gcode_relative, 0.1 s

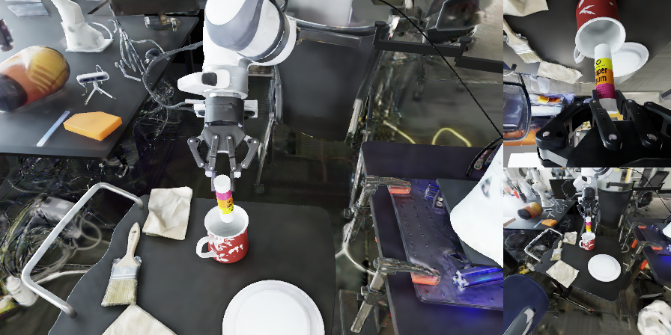R 505 -4 206, -5 68 -74, -100 -5 3, 30. Camera 396 461 669, 9 -74 -66, -99 -12 0

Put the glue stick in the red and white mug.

G91 G1 X-1.4 Y-2.3 Z-1.4 A0.6 B0.0 C0.0 S0.3
